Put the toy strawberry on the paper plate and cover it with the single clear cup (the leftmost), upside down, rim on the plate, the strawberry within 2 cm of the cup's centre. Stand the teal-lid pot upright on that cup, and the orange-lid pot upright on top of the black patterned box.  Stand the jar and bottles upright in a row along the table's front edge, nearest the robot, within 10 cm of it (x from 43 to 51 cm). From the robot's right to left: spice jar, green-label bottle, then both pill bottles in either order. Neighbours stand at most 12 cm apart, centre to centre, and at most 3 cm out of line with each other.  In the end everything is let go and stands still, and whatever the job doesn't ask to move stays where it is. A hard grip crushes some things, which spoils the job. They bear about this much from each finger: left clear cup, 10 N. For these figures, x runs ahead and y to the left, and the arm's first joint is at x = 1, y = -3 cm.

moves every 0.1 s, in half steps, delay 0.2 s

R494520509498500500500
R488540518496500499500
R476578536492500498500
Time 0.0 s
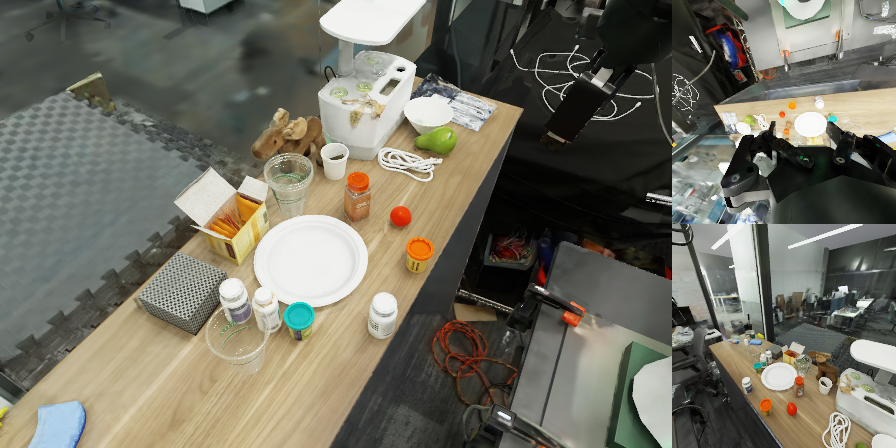C549 R562579350498597526433518428083e666520270

R469608553488500498500
R464630566484500497500
R464640576483500494500
R463642580481498494500
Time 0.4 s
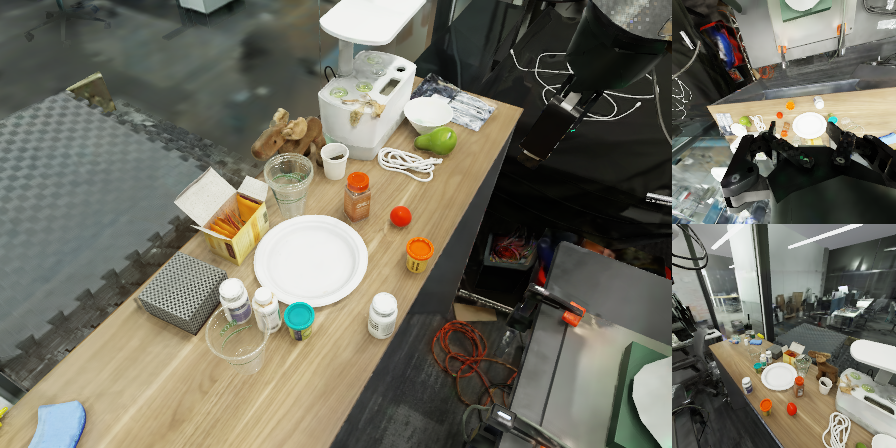C549 R559589353496597524433515427083e662515273

R463644582481498494500
R460644584483498492500
R460644584483498492500
R458644585483498492500
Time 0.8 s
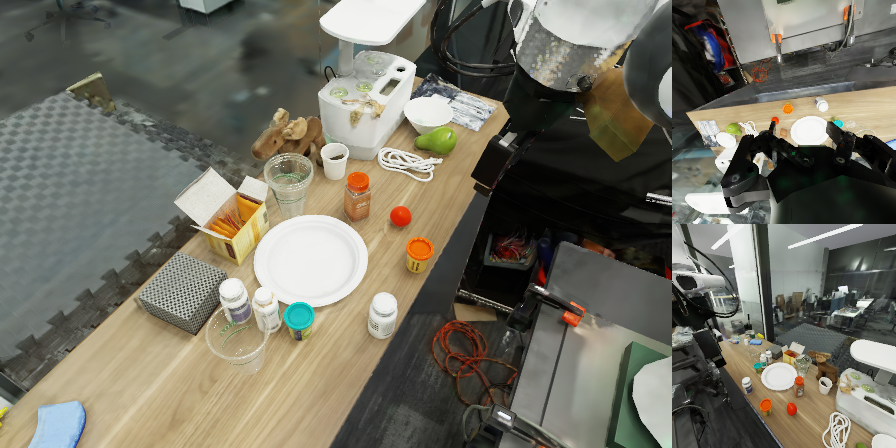C549 R553610362496599515433509426083e646503286

R455642589485496493500
R456648587485496493500
R455652581483498494500
R459656571485498495500
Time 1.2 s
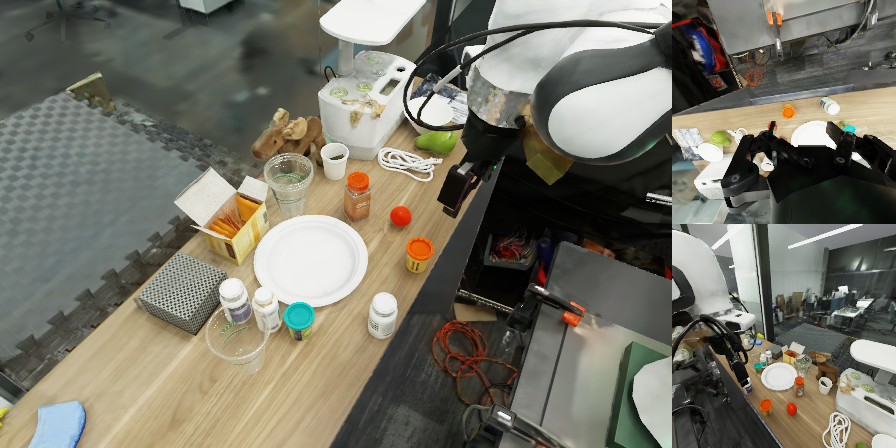C549 R549630371498600508434505425083e624497305

R464658564489498496500
R473640552493498496500
R482618539
R486576530
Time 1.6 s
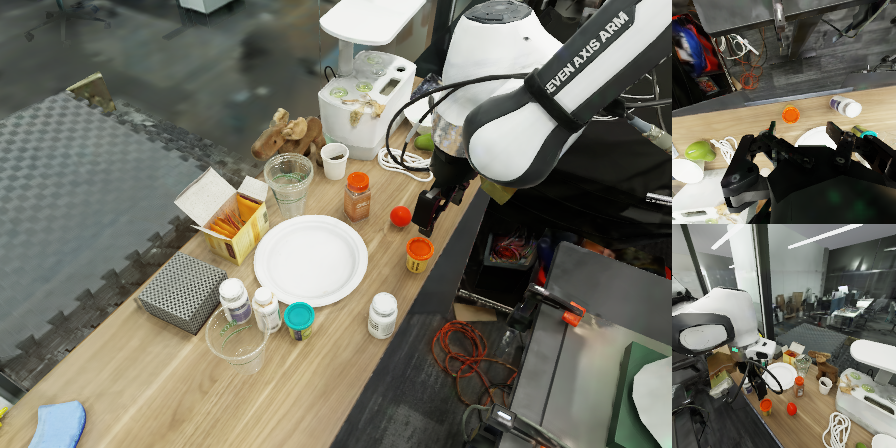C549 R544651378500600502434501425083e602500323

R487538522
R488512518
R489498516
R491494514
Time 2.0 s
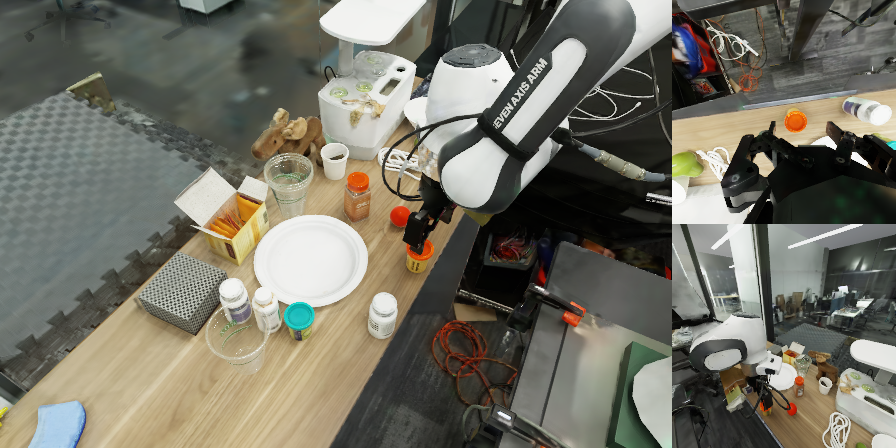C549 R544663380502600500434501425083e591506332

R493496513
R496498509
R499500506
hold
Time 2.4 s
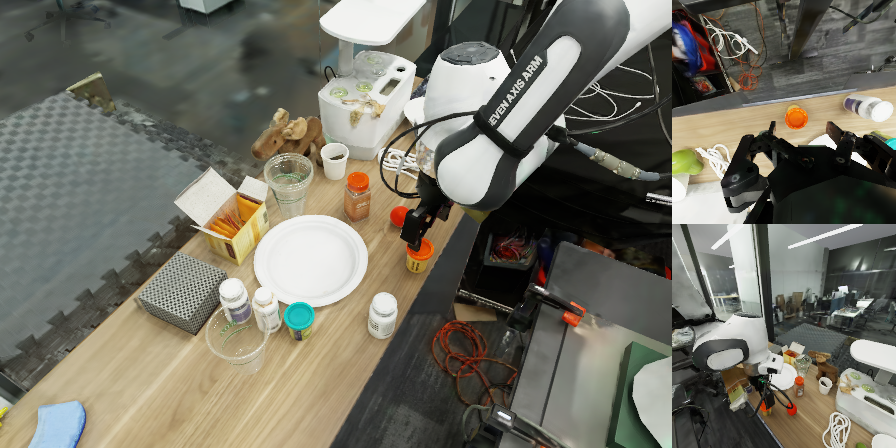C549 R542663382501600501434501425083e591507333

hold
hold
hold
hold
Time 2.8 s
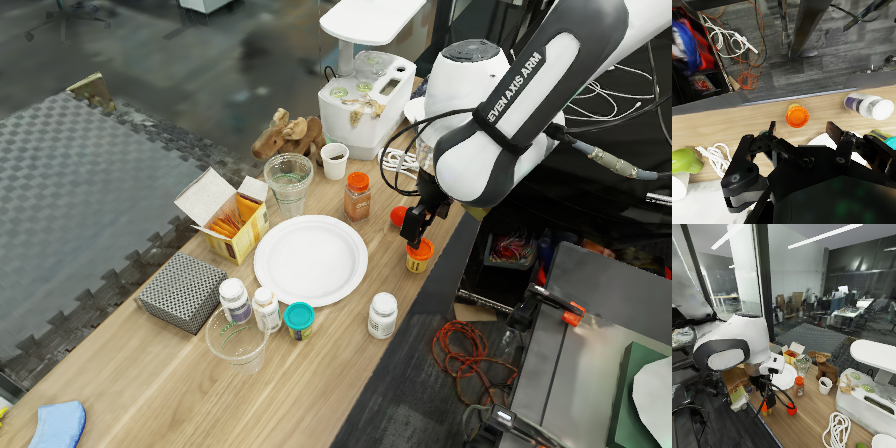C549 R542663382500600500435500424083e591507333

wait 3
R498518500
R494538501
R493560503
R491574506
R490578508
R492578509
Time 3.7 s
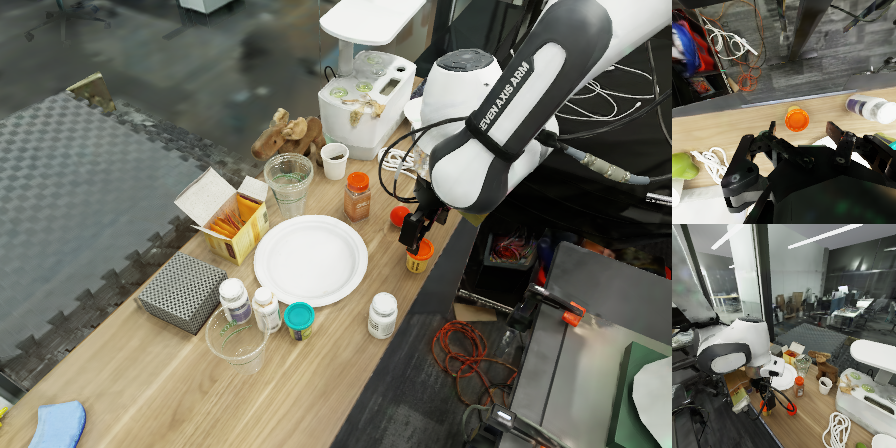C549 R542667381501600499435500424083e588509336

R492556509
R492532509
R492514509
R492500509
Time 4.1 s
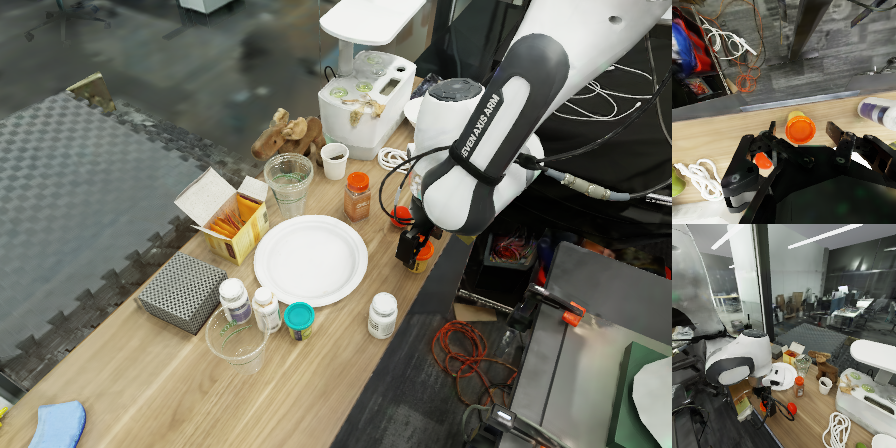C549 R542677381502600499434500425083e582515341

R494496507503500505460
R495498505503500505460
R497498504504500503460
R502500500502500500460
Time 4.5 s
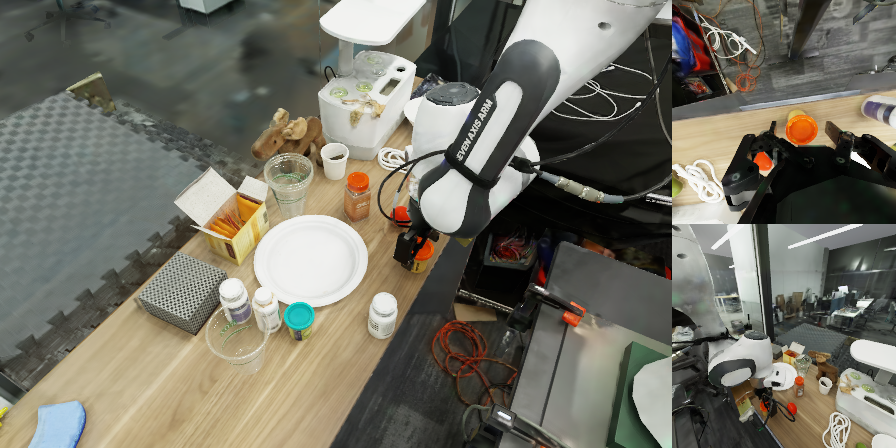C549 R541678382501600499434500425076e581517342

R503500496500500500460
R505500497500500500460
R505480495500500500460
R507462493500500500460
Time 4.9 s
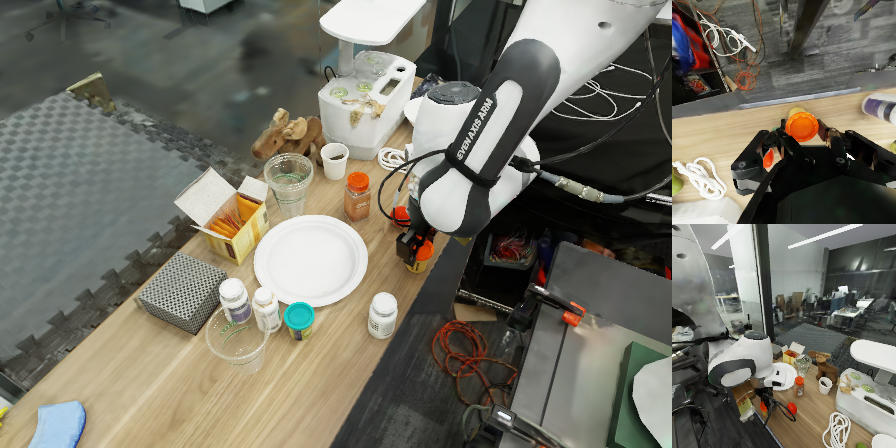C549 R541678383500600500434500425052e581517343

R508422491500500500460
R508386491
R511354488
R515334487
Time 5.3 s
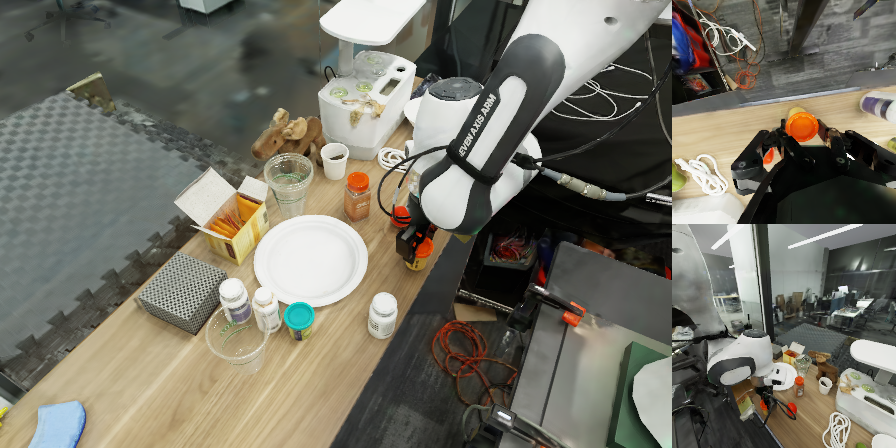C549 R540675383500600500434500425052e583514341

R519330486
R522336484
R524362484
R524388482
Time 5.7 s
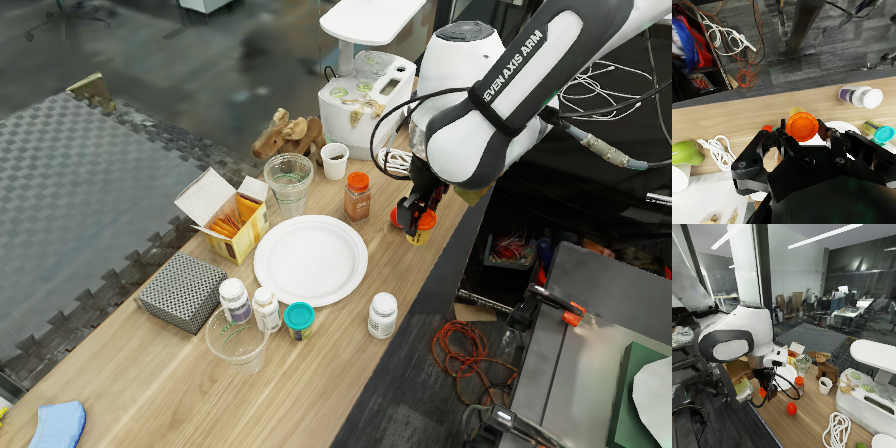C549 R539655384499600500435499424052e595505331

R524428484
R521460486
R521482488501502494490
R518492490501502494490
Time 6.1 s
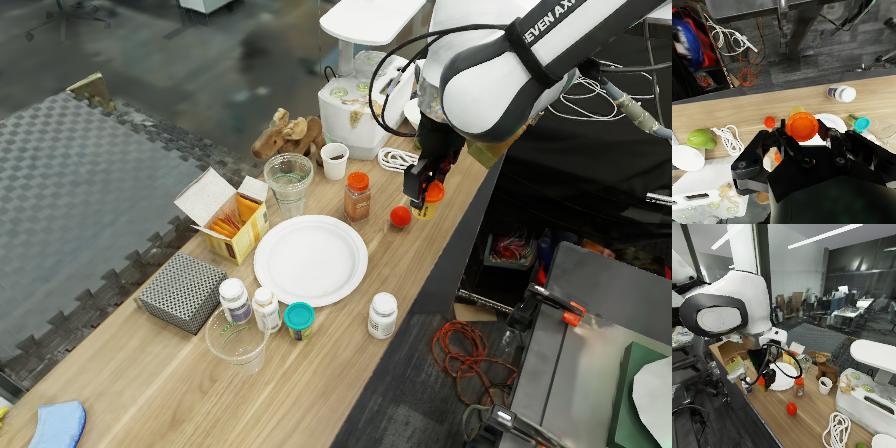C549 R539640384498600500435498424052e605499322

R516492491499502494490
R514490493501502494490
R511488494
R507488495
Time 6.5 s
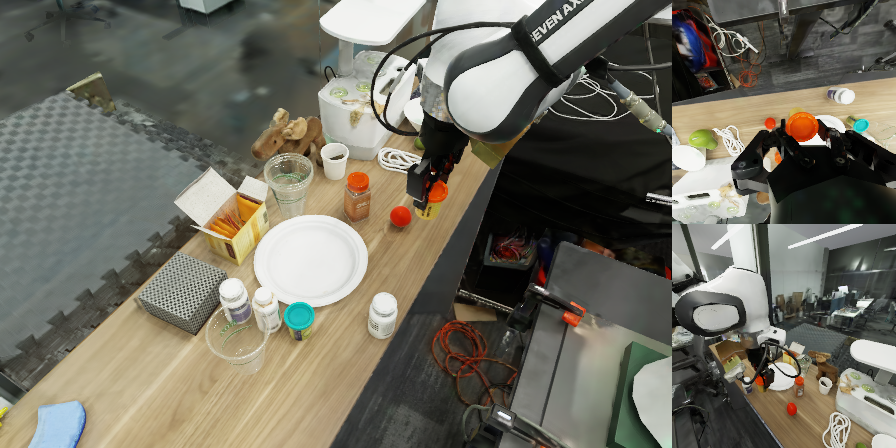C549 R540640383499600500436499424052e606499321

R505492495
R503496496
hold
hold
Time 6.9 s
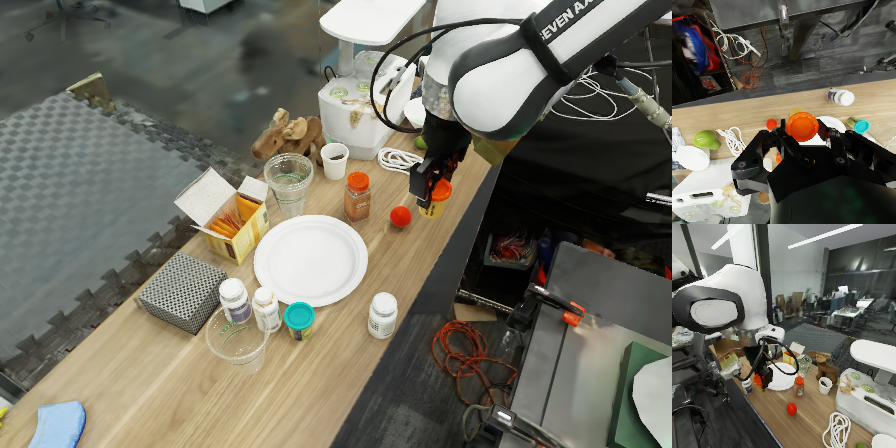C549 R541638382501600500435501424052e607498319

hold
R500504502
R500502502
R500502502
R499502504
R499502504
R499502504
R498502502
R498502502
R498502502
R498502502
R498502502
R498502502
R474502499500502500490
R448502493500506500490
R403502486500510500490
R365504480500514500490
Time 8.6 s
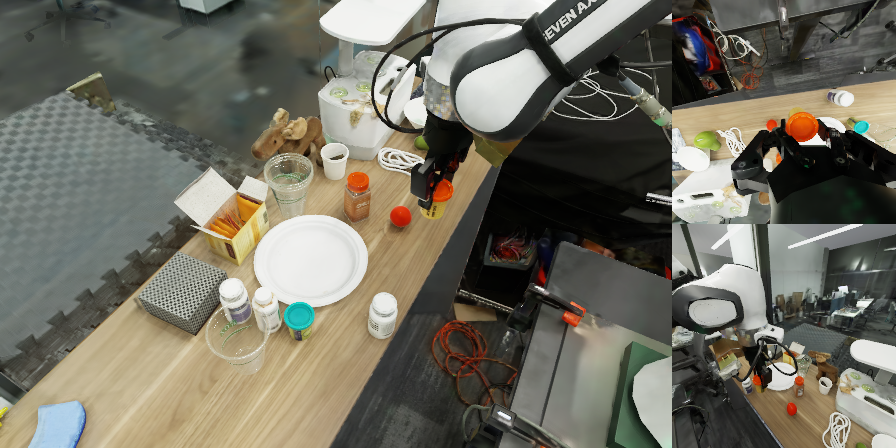C549 R541638382501600500435501424052e607498319

R340506475498516500490
R330508475496518499490
R327510477496518497490
R327510479496520497490
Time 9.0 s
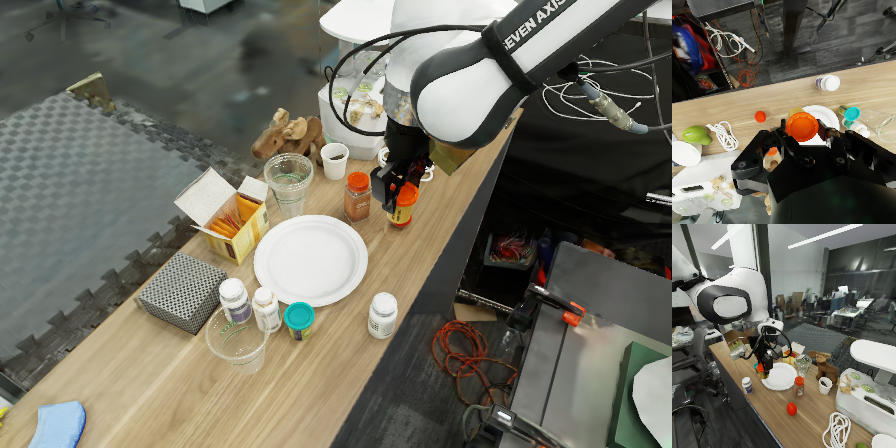C549 R524637378499600502431501428052e600501322

R324510480496520497490
R324510480496520497490
R324510480498520498490
R324512480498520498490
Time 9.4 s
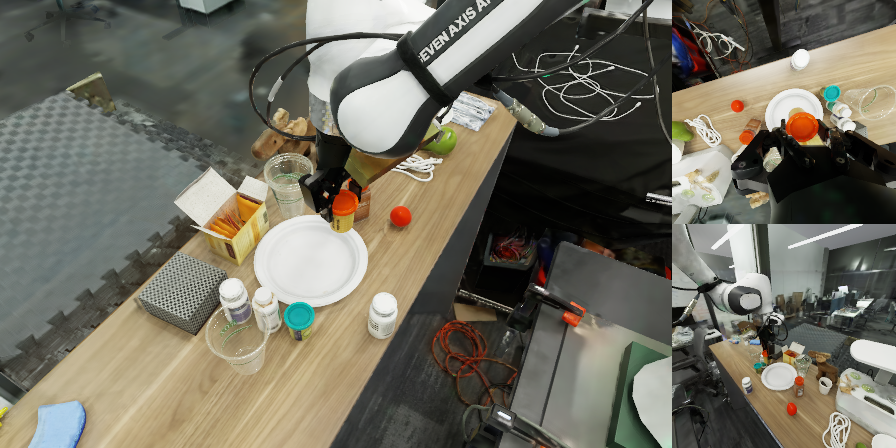C549 R501638374499600501425500434052e587506326

R323512478498518498490
R321512477496518497490
R344510482496516497490
R366510487498514498490
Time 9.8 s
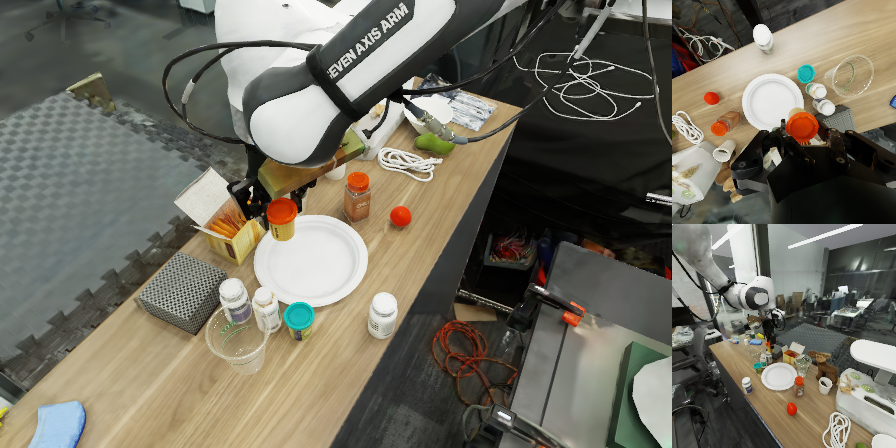C549 R477638370499600501419500441052e574515328

R386508491498512498490
R396506491498512498490
R400508490498512498490
R402512488498512500490
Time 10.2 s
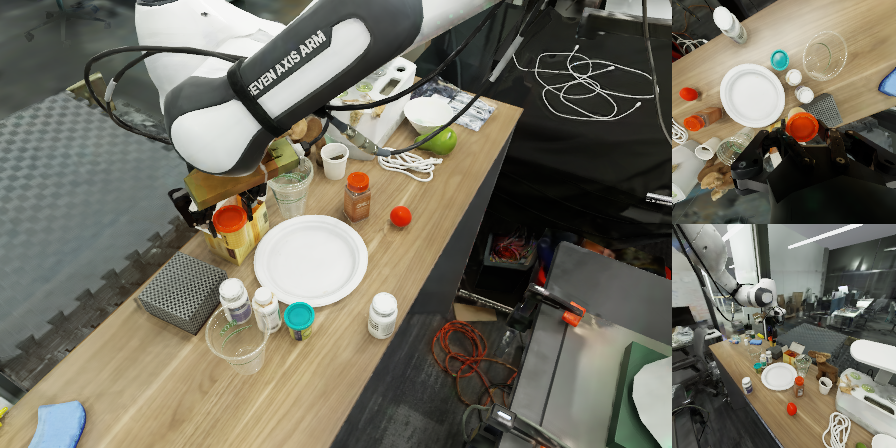C549 R460639367500600501416500446052e563525329

R403516486498512500490
R403520486498512500490
R415552489498508500490
R424584491498506500490
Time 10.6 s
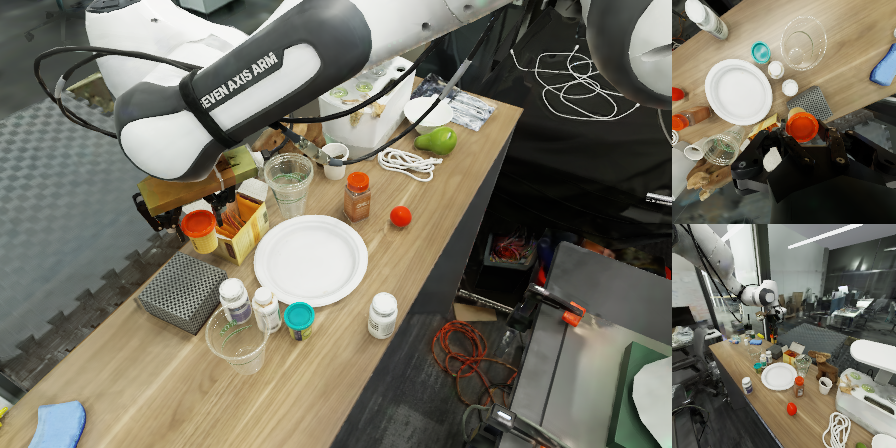C549 R448640366500600501413501451052e556535330

R446606493
R462616496
R472596498
R473572501
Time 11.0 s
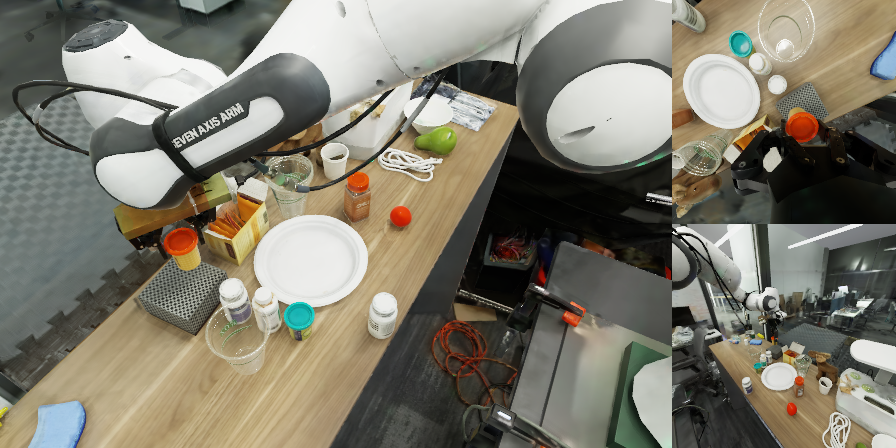C549 R441651364501600500412501452052e549547330

R473538501
R475512501
R478498499
R482500498
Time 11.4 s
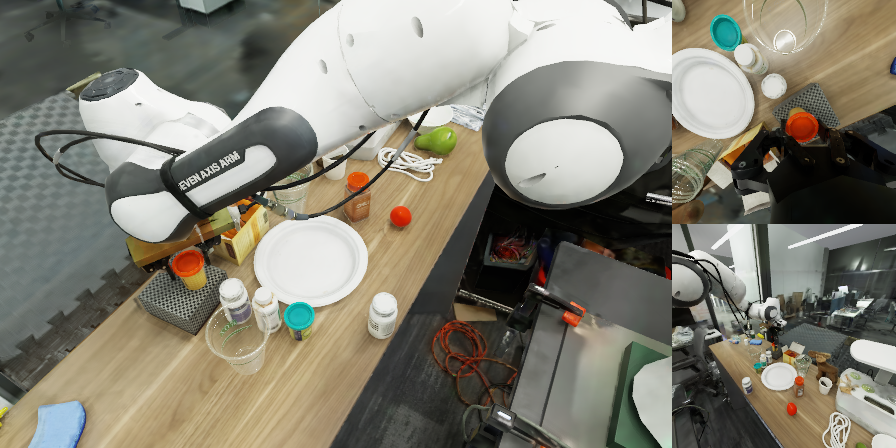C549 R440663364502600499412502453052e546555331

R484508497502502502521
R484510497502502502521
R486510497502502502521
R488508498502502502514
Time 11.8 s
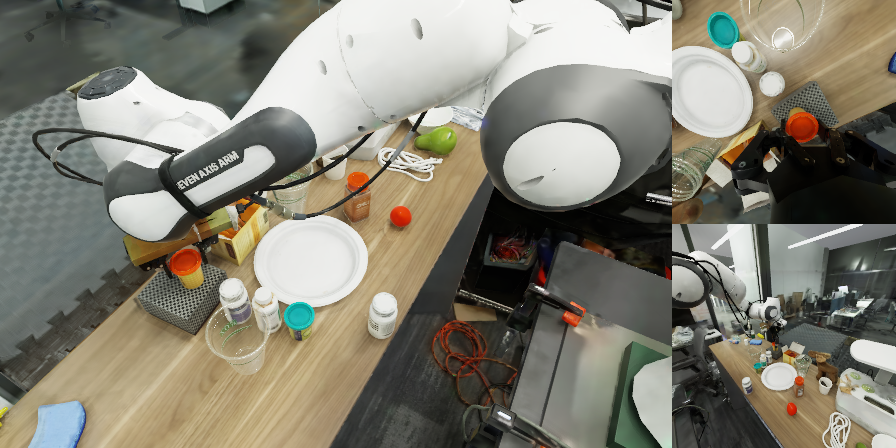C549 R439663365502600500412501453055e546556331

R488504500502502502506
R490502500
R490502500
R490502500
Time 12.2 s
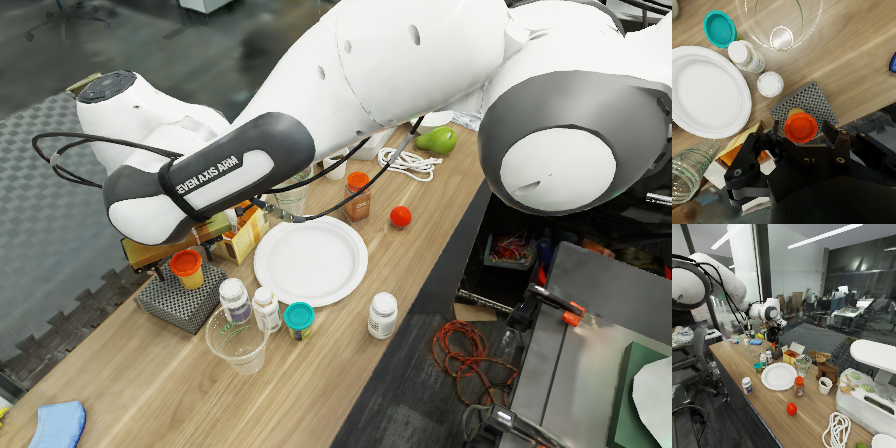C549 R439664364502600500412501453072e546557331

R492504498
R494504499
R496502499
hold
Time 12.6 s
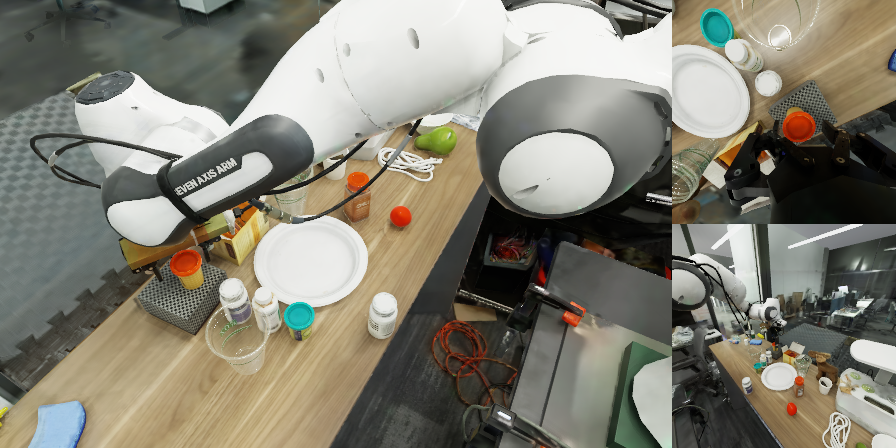C549 R438664364501600500411501453072e546557331

hold
hold
hold
hold
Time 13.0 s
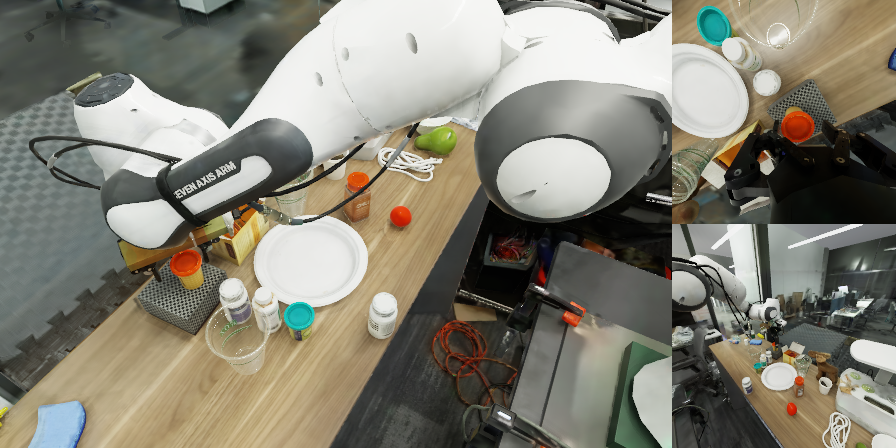C549 R437664364500600501411501454072e545558330

hold
R502476498
R502450498
R511416496498498500473
R524388491498496498473
R544398485497468495476
R562418478497440493485
R582452470497416493493
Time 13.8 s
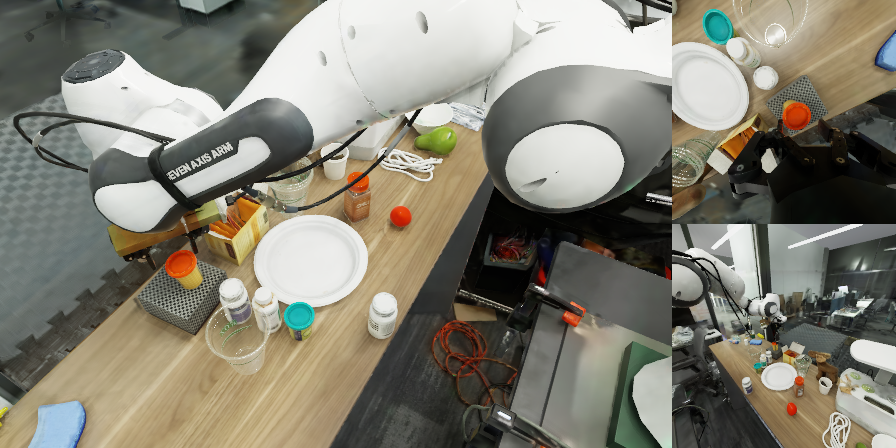C549 R435655365498600502412499453057e547554330

R595476464497406493500
R599488463497402495500
R602490462497400495500
R604488460496398497500
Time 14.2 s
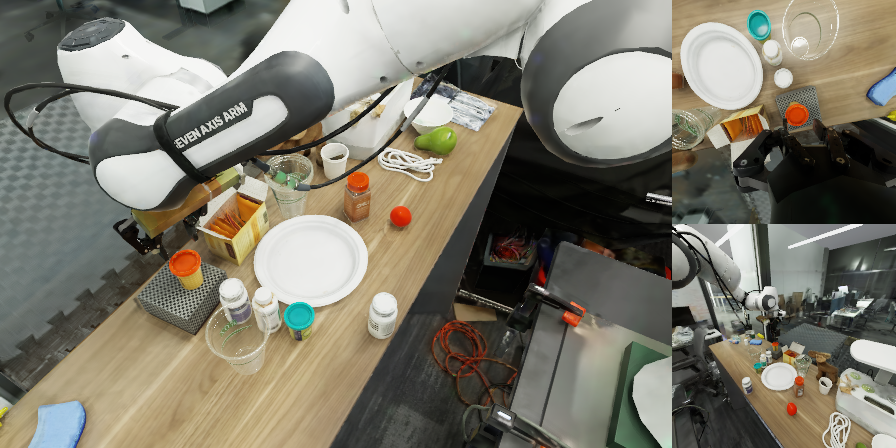C549 R441648364499600502434501425045e551544331

R603486458498398498500
R603484458498398500500
R603484458498398500500
R605484458500396500500
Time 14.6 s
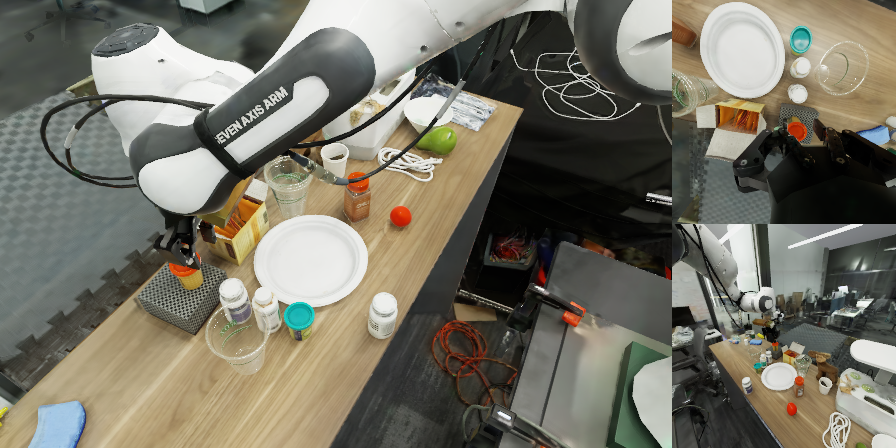C549 R450648361500600501476501403045e557535333

R607484459500396500500
R602492460500396500500
R598498461500398500500
R583514466502418500500
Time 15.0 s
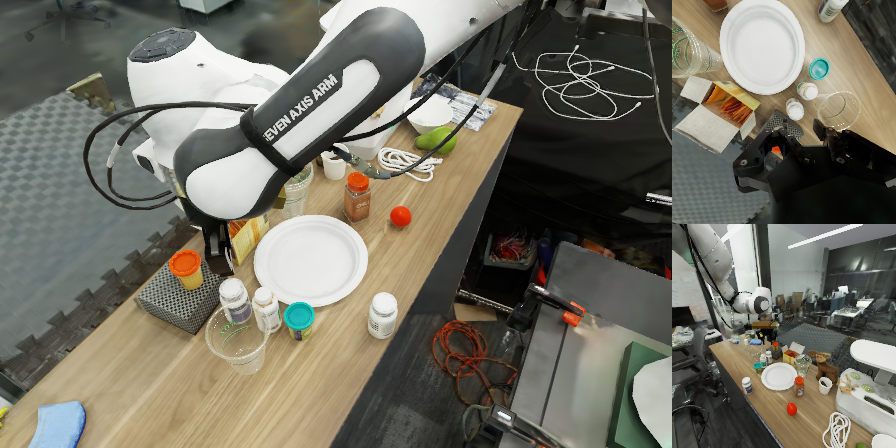C549 R461648357500600500524500403045e563527335

R569528471502438500500
R552522476502460502500
R537510479500474502500
R528496483500484502500
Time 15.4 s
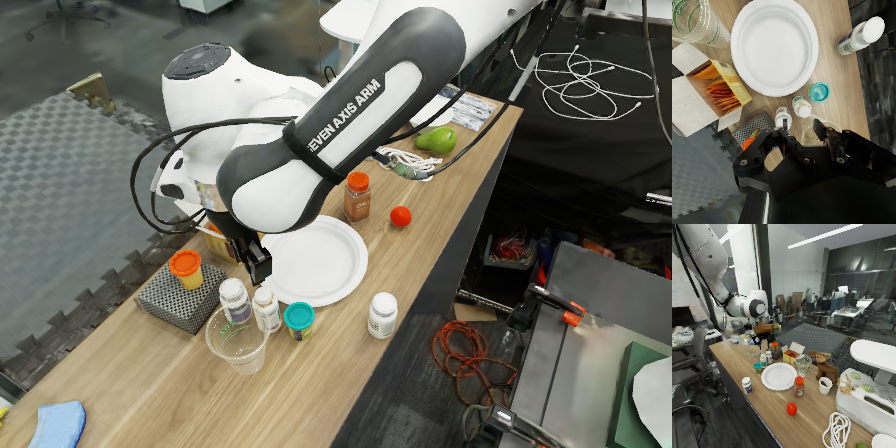C549 R469652355501600500556500417045e568524336

R521488486500488502500
R519486486500488502500
R519488486500490502500
R521490488500492500500
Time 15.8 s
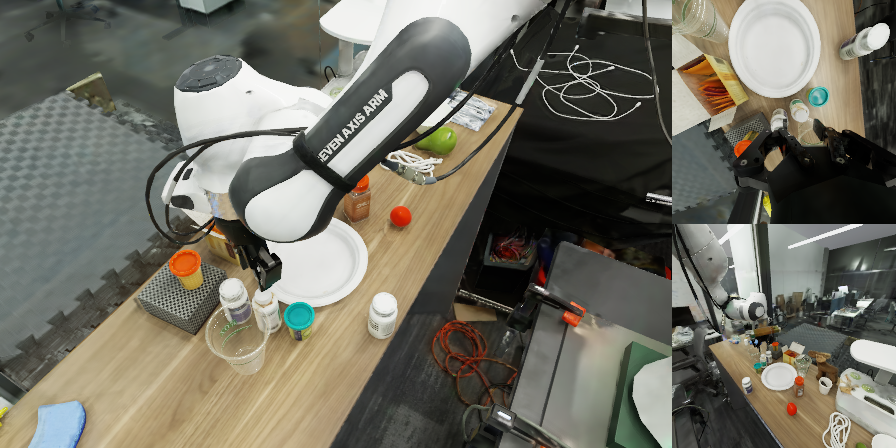C549 R471654354500600500561500421045e568523336

R520494490
R513498495
R507500497
hold
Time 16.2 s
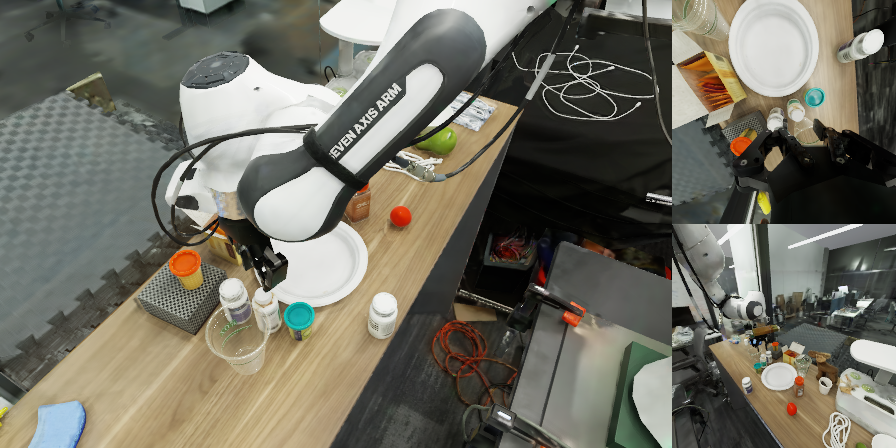C549 R473652353500600500564500423045e570522336

hold
R496502501
R496502501
R496502501
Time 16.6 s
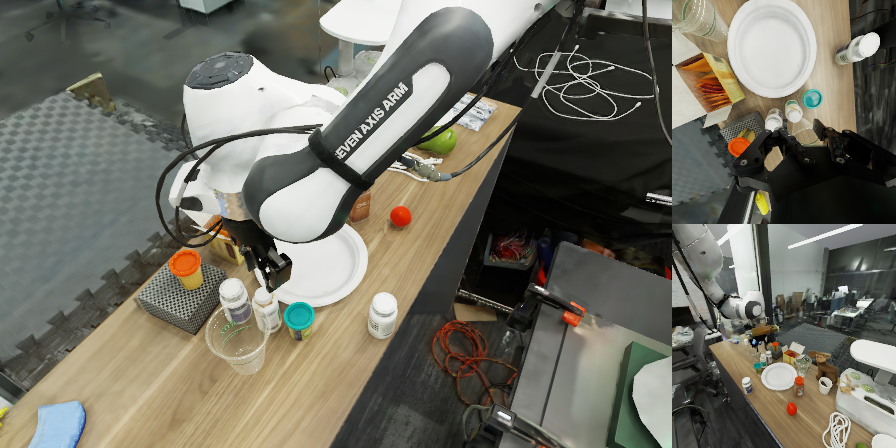C549 R474652352500600500564500423045e571521336

R496502501
R496502501
R496502501
R496502501
R496502501
R496502501
R496502501
R496502501
R496502501
R496502501
R496504499
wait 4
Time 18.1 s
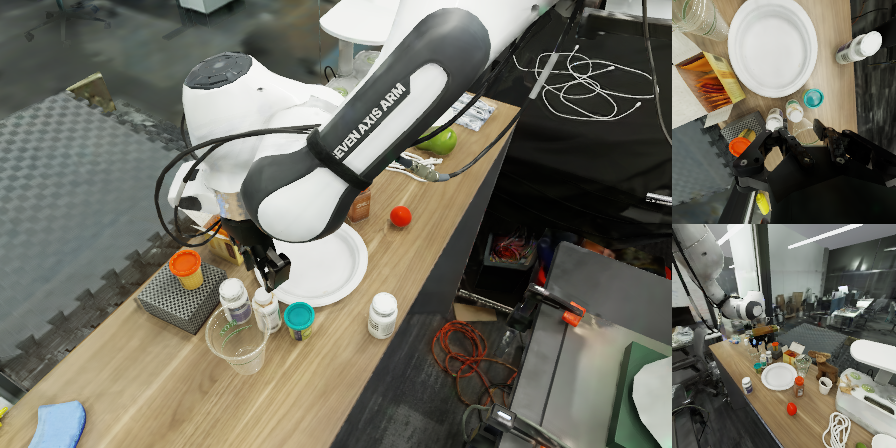C549 R473652353500600500564500423045e570521336

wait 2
R498516498502494500500
R495534497502490500500
R493552496502488500500
R490566498500490500500
R491570502500494500500
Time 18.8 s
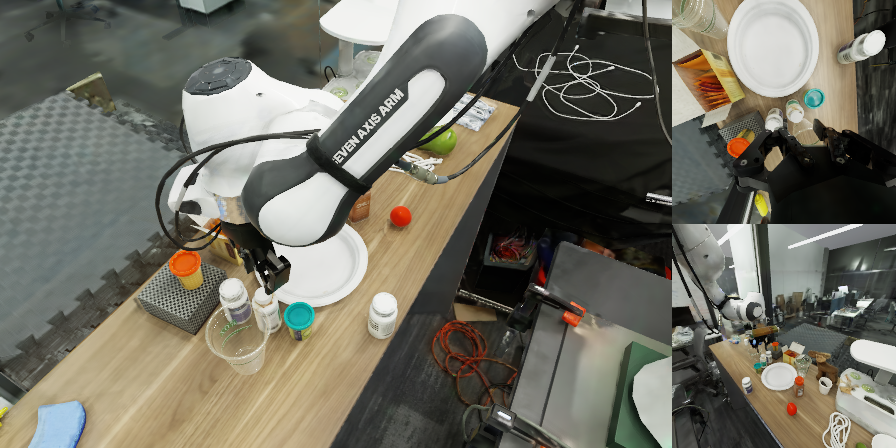C549 R473654352500600500565500424045e569522337

R493568507
R492546509
R494526509
R494508507
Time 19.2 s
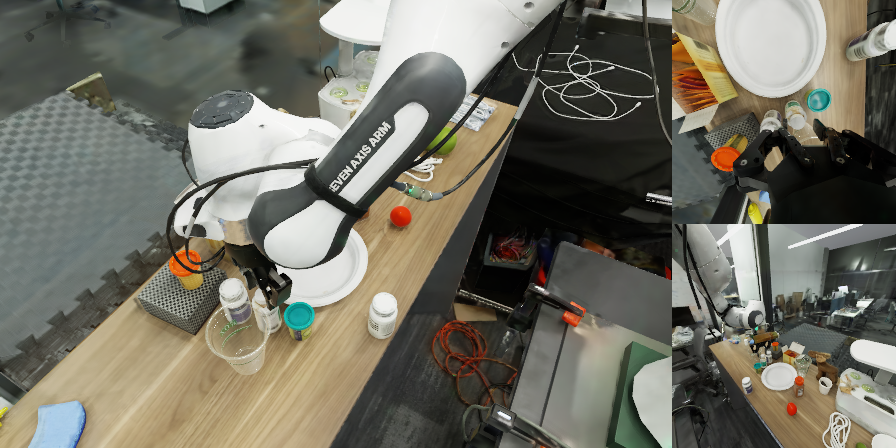C549 R473664351501600499567499426045e566527339

R494500507
R496498507504498501460
R498498508504498501460
R501500506504498501460
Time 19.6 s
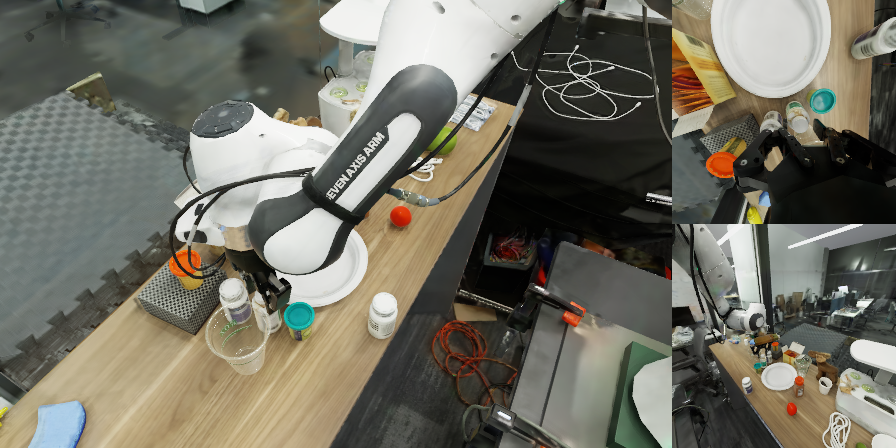C549 R472666351500600499567499426044e564529339

R501500504502498500466
R504502503502498500473
R506502501500500500473
R510480510500500500473
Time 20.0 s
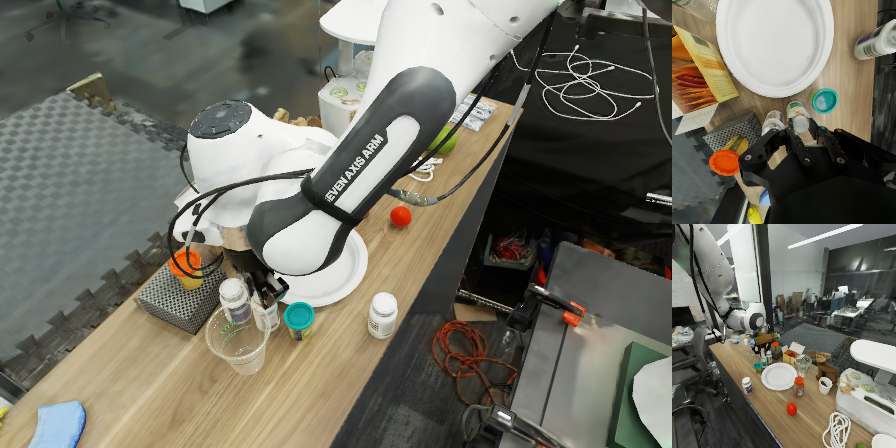C549 R471666352500600500568500426027e564529339

R517460516
R517418516
R518380512
R520370500
R525374489
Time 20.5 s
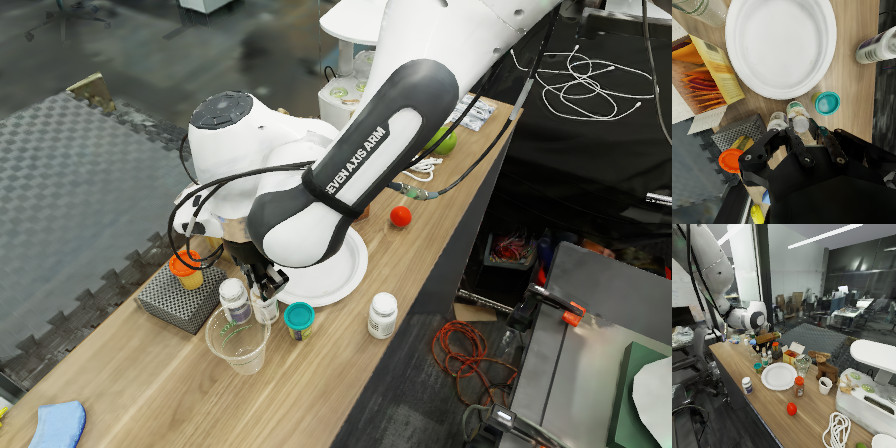C549 R471662355499600501568502426027e566527338

R526412481495500497490
R527450477495500497490
R527478477493500494490
R525492479493500494490
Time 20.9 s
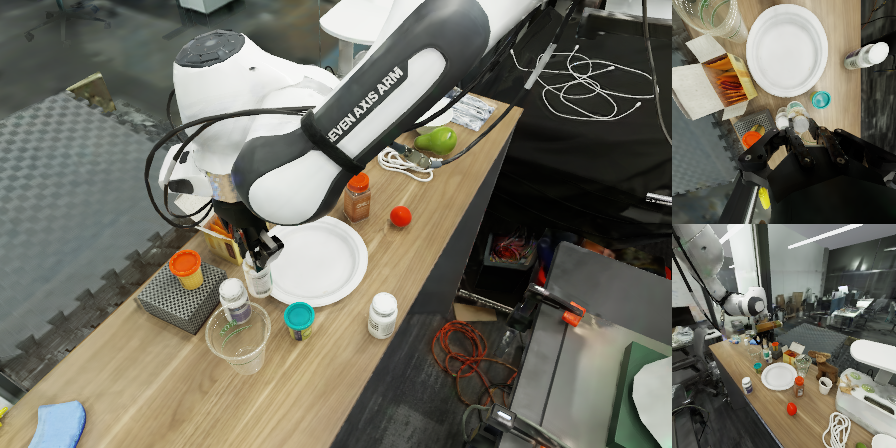C549 R470647357498600503568504427027e571520336

R522492480493500496490
R518490481493500496490
R515488485495500497490
R512488492
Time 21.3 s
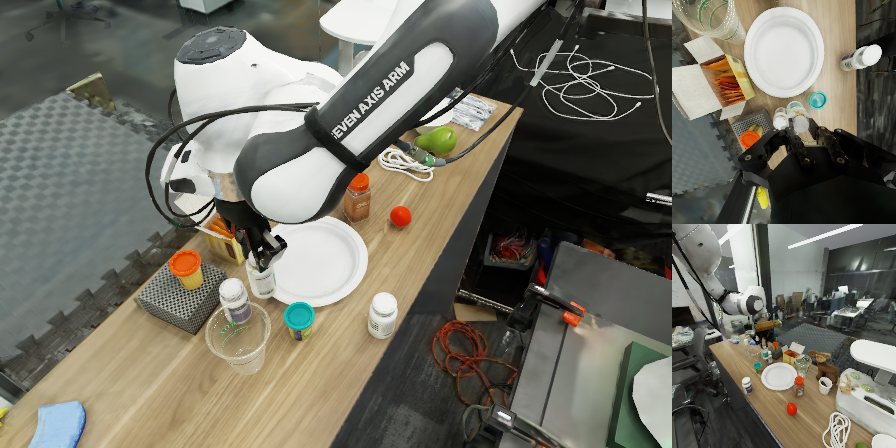C549 R472646356499600502568502427027e572519335

R507490495
R504494499
hold
hold
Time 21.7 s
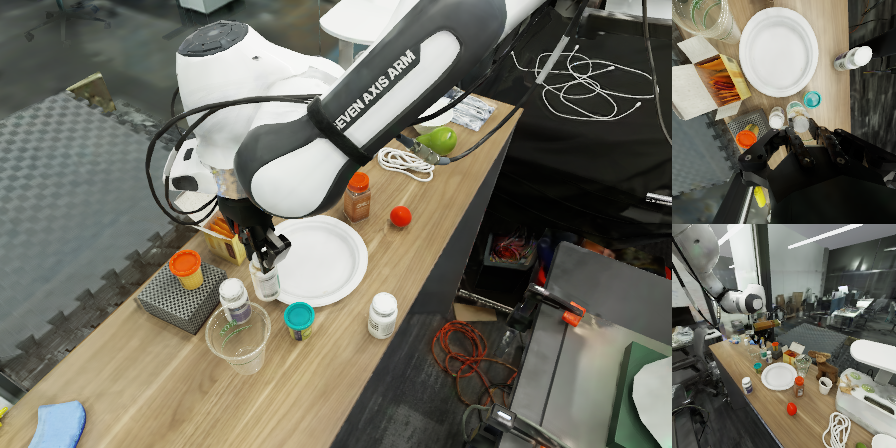C549 R474645355500600500568500427027e573518335

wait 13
R517502508500510502490
R536502514500520502490
R574504525500538502490
R607500534502552500490
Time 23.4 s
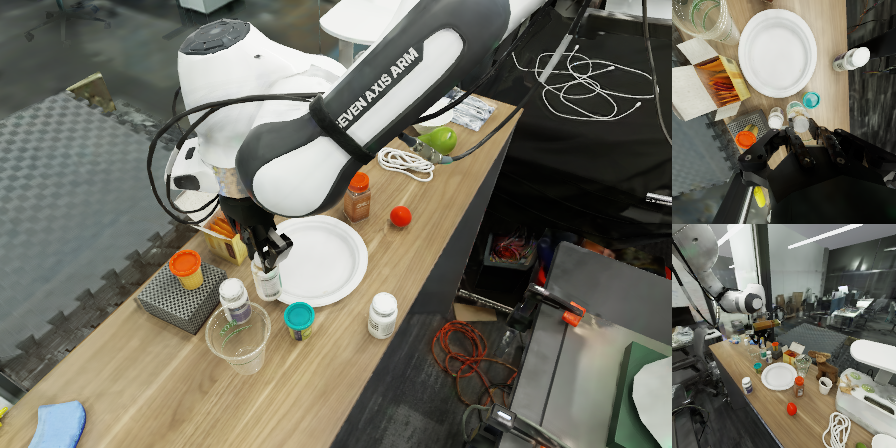C549 R475645355500600500567500426027e574517335

R637496540504562501490
R651490539504566501490
R658488537504570501490
R660486535504572501490
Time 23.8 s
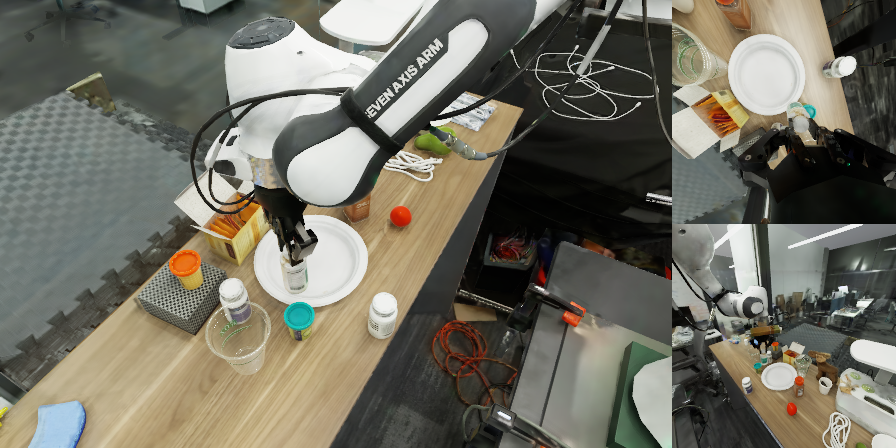C549 R487647361501600498549498413027e579514335

R660486535506572501490
R658488535505572503490
R654496534505572503490
R650504533505574503490
